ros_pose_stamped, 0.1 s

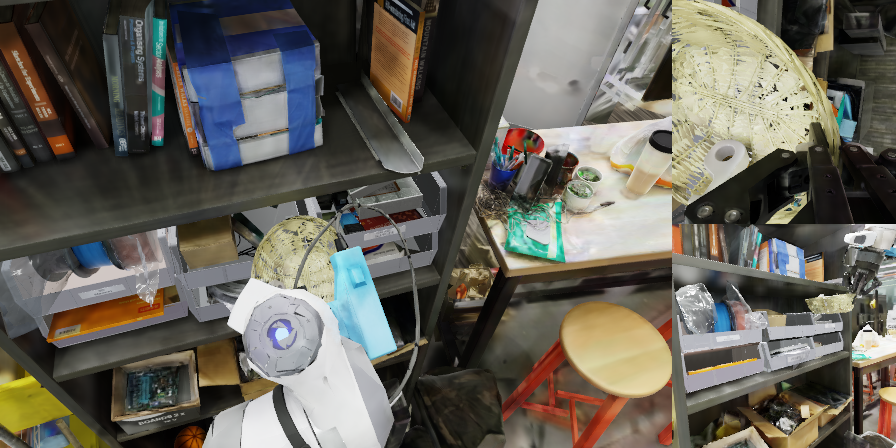R 251 -33 666, 46 -18 -87, -89 -7 -46, 6. Camera -108 35 1329, 63 -18 -75, -28 -96 0
pose: {position: {x: 0.2509, y: -0.0327, z: 0.6656}, orientation: {x: -0.693, y: 0.673, z: -0.238, w: 0.099}}
gripper: {position: 0.0063}

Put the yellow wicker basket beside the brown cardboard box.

pose: {position: {x: 0.2505, y: -0.0242, z: 0.6695}, orientation: {x: -0.697, y: 0.667, z: -0.236, w: 0.122}}
gripper: {position: 0.0005}
